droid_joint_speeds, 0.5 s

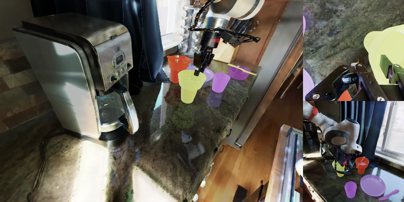R joints -16 1 4 -131 18 128 -18, 504 -61 127, 1 25 -97, 12 96 24, 33. Camera 270 537 428, 52 -60 -61, -75 -66 1

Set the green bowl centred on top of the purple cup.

[0.00, 0.00, 0.00, 0.00, 0.00, 0.00, 0.00, 1.00]
